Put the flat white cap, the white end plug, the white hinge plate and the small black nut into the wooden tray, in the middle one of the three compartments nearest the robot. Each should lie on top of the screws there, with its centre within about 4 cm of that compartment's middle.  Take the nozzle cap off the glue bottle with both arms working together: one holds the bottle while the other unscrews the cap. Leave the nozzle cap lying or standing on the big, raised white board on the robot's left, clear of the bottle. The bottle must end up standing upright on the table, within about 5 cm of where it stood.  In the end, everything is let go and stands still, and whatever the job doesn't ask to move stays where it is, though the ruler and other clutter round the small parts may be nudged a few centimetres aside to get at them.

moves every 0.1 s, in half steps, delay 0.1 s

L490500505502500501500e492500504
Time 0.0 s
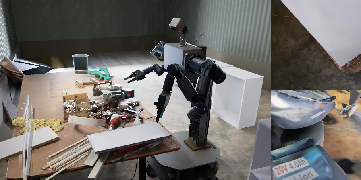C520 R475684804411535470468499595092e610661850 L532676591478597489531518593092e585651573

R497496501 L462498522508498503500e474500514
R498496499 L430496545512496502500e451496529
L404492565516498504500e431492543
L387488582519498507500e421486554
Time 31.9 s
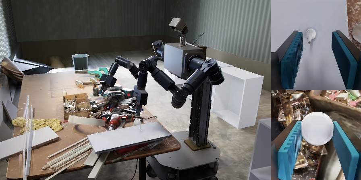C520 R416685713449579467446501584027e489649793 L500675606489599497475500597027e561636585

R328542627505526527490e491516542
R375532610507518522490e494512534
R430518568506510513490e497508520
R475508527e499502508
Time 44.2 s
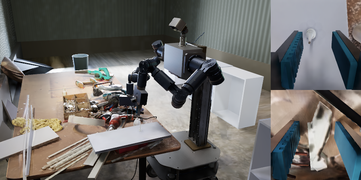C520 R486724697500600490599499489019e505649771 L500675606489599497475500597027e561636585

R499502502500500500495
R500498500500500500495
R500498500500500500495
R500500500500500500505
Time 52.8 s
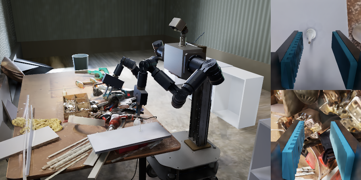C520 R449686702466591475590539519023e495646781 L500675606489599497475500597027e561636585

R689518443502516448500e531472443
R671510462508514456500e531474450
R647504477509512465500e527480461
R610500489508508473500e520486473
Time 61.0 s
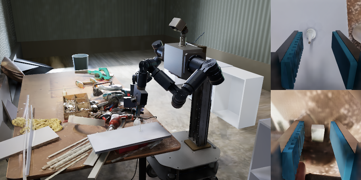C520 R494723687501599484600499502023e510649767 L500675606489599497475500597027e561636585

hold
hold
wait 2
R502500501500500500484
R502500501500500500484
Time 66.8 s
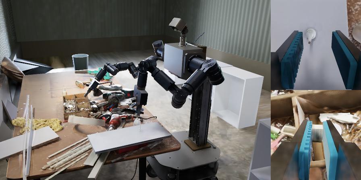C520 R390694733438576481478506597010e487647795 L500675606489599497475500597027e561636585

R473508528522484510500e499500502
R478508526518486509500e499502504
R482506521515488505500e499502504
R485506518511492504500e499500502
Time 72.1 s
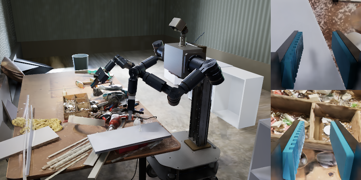C520 R407672727433573486465486592023e489648792 L484691619492600502506499600026e552637598

L458556538496532499500e475500551
L468548531496528499500e482500543
L478536524496522501500e486500533
L488520515497512501500e493502519
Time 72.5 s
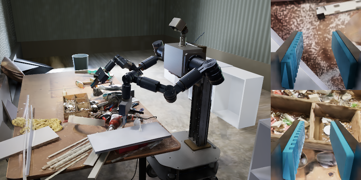C520 R407672727433573486465486592023e489648792 L477701625493600500528502596026e548637607

L496506505e497500508
hold
hold
hold
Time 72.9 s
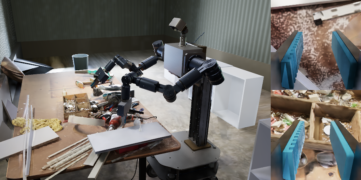C520 R407672727433573486465486592023e489648792 L477702626493600500530502596026e547637608

hold
L500508500
L501516503
L501518503
L499518502
L499518502
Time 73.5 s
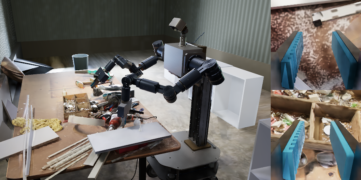C520 R407672727433573486465486592023e489648792 L476706626493600500529502596026e548639609

L499518502
L500518500
L500518500
L500518500
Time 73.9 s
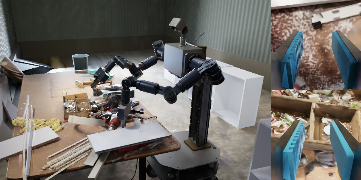C520 R407672727433573486465486592023e489648792 L476710626493600500529502596026e548640609

L498518499
L497518501
L499518502
L500518500
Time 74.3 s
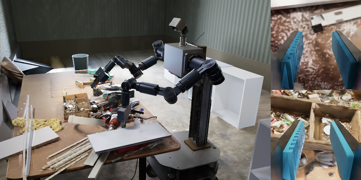C520 R407672727433573486465486592023e489648792 L476714626493600500529502596026e548641610

L500518500
L497516501
L497516501
L497518501
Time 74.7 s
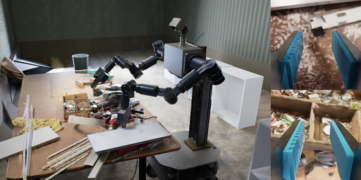C520 R407672727433573486465486592023e489648792 L476717626493600500529502596026e548642611

L497516501
L497510501
L498506499
L500506500
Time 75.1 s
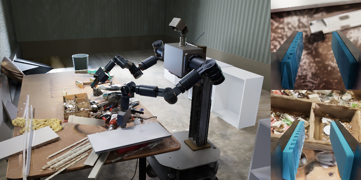C520 R407672727433573486465486592023e489648792 L475720626493600500529502596026e548643612

L499506502
L499506502
L500506500
L500506500
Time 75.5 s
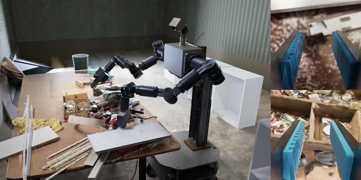C520 R407672727433573486465486592023e489648792 L475721627493600500529502596026e548643612

L500504500
L500504500
L500506500
L500506500
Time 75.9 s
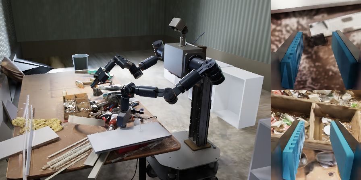C520 R407672727433573486465486592023e489648792 L475722626493600500529502596026e548643612

L500506500
L500504500
L500504500
L500504500
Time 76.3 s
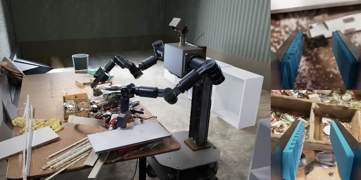C520 R407672727433573486465486592023e489648792 L475723626493600500529502596026e548643613

L500504500
L499504502
L499504502
L500504500
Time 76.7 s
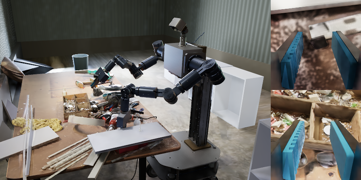C520 R407672727433573486465486592023e489648792 L475724626493600500530503595026e548643613

L500500500
L500500500
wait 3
L500498500
L500498500500500500482
L500500500500500500482
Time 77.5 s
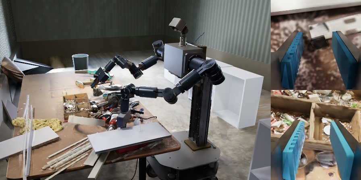C520 R407672727433573486465486592023e489648792 L475723627493600500530502595015e548643613

L500500500500500500494
L500502500500500500495
L500500500500500500495
L500500500500500500495
L502478501
L502454501
L503426499
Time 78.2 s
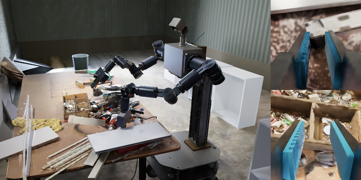C520 R407672727433573486465486592023e489648792 L475719627493600499530503595014e548642612

L501404498
L497398508501500503490
L495396519502500505490
L488404538504500512504
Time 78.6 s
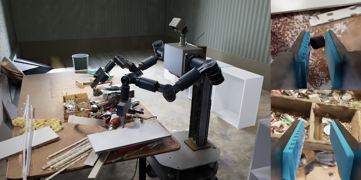C520 R407672727433573486465486592023e489648792 L475698629491600500530502595014e547636610

L482412555508500518500
L490450535505502510490e498504510
L498488506e498508510
L500500500500500500504
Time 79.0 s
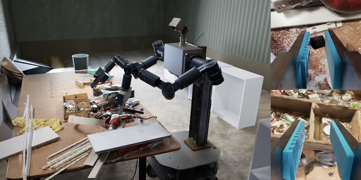C520 R407672727433573486465486592023e489648792 L473686636484599503530502595014e546634610

hold
L500500500500500500490
hold
L500500500500500500504
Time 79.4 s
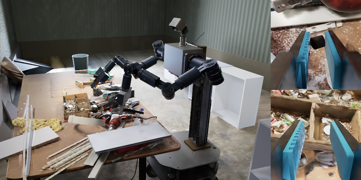C520 R407672727433573486465486592023e489648792 L473686636484599503530502595014e546634611

L500504506500498500500e499502502
L499510521502492501490e498506512
L498520540503486499490e496510524
L498530559505482498504e493512536
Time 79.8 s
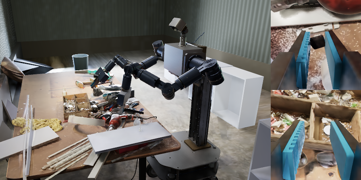C520 R407672727433573486465486592023e489648792 L473688640484599504524500597014e545636614

L500534577507478498500e493516542
L502536588507474498490e494516551
L505538598507472498490e494516557
L507538605507472498504e497514561
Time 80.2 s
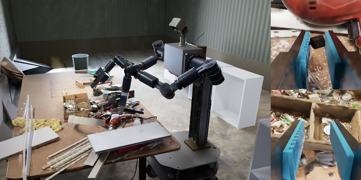C520 R407672727433573486465486592023e489648792 L473696658484599506503495600014e544639624

L510534608509470499500e498512563
L512528609511470500490e501512562
L514524603509474499490e501508560
L514518597509474499504e503506556
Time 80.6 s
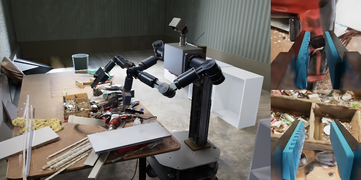C520 R407672727433573486465486592023e489648792 L475703681484598509479488597014e544642636

L513512586509478499500e506504549
L511508570508482501490e505504538
L509504552506486500490e505504527
L506504530503494499504e502500518
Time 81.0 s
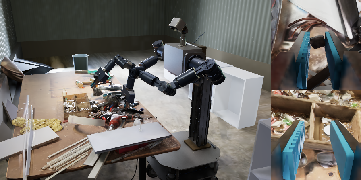C520 R407672727433573486465486592023e489648792 L477705696482598512465483592014e545642644

L502500511e501500504
L501500503500500500490
hold
L500500500500498500504
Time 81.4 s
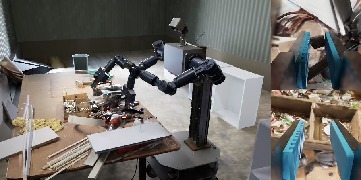C520 R407672727433573486465486592023e489648792 L478705698482598512465483592014e545642646

hold
L500500500500500500490
hold
L500512500500500500504
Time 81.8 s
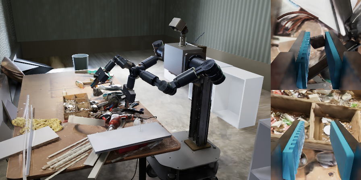C520 R407672727433573486465486592023e489648792 L478705698482598512464482592014e545643646

L501524503
L503526503502500501490
L502526501
L502528501500500500504
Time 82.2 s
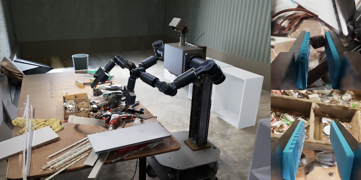C520 R407672727433573486465486592023e489648792 L478710699482598513464481591014e546645647

L503528503e512522513
L502528501500500500490e514524514
L503528503
L503528503500500500504
